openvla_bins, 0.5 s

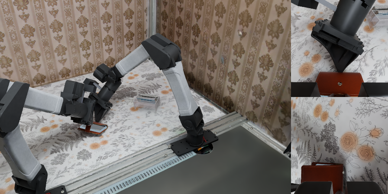R -206 103 1185, -60 80 10, 25 7 97, 0. L -231 105 1111, 23 13 96, 95 18 -25, 19. Camera 762, 0 -84 -55

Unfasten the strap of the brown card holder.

128 128 128 128 128 128 0 127 136 130 130 128 128 119
